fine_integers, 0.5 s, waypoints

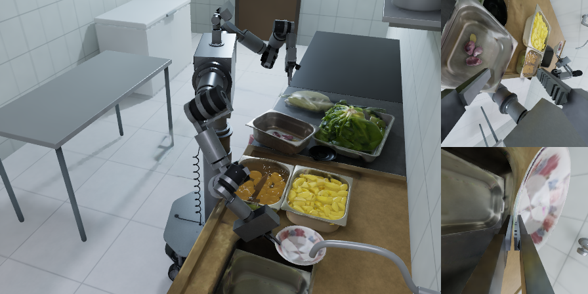R 311 -775 173, 67 -2 -74, 74 -3 67, 3. L 385 161 368, 1 -67 -74, 2 -74 67, 60. Base. Camera 206 -1727 1222, -8 82 -56, 100 10 0
31095,-77452,17270,18267,17597,6854,339,38456,16063,36761,24037,297,71,6029,0,0,0

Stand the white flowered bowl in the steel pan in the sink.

24112,-79915,1452,15823,23896,5120,0,38458,16056,36762,24028,291,81,6020,0,0,4
